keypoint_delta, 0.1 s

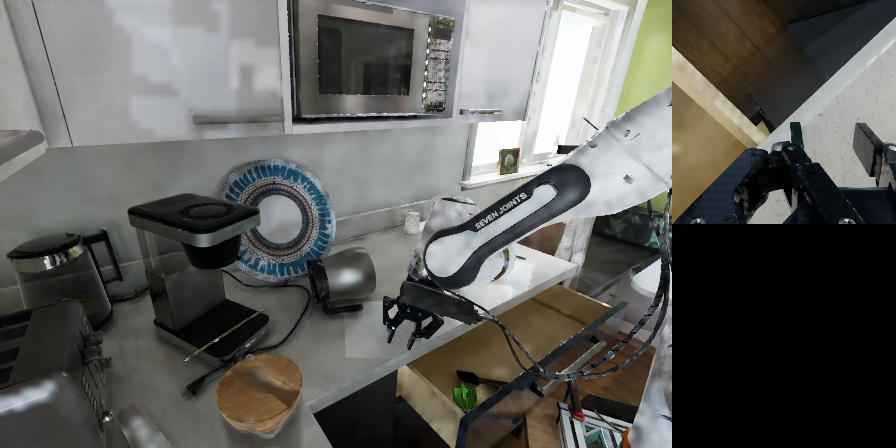R 148 514 598, -27 96 -3, -95 -26 16, 43. Camera 568, 0 36 93, 100 0 0

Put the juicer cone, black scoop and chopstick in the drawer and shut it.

R450504498478497495496496502
